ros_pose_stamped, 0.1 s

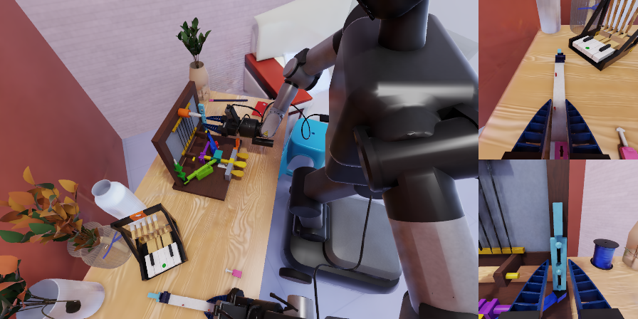R 519 -153 135, 100 -1 0, -1 -100 0, 34. L 305 511 40, 86 6 -50, 7 -100 0, 24. Camera 220 458 796, 13 -55 -83, -97 -22 -1
right_pose: {position: {x: 0.5192, y: -0.1530, z: 0.1346}, orientation: {x: 0.706, y: -0.003, z: 0.708, w: 0.003}}
right_gripper: {position: 0.0341}
left_pose: {position: {x: 0.3053, y: 0.5112, z: 0.0397}, orientation: {x: -0.866, y: -0.029, z: -0.499, w: 0.019}}
left_gripper: {position: 0.0241}

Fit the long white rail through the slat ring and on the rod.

right_pose: {position: {x: 0.5215, y: -0.1539, z: 0.1373}, orientation: {x: 0.704, y: -0.004, z: 0.711, w: 0.003}}
right_gripper: {position: 0.0334}
left_pose: {position: {x: 0.3055, y: 0.5113, z: 0.0399}, orientation: {x: -0.866, y: -0.028, z: -0.498, w: 0.019}}
left_gripper: {position: 0.0240}
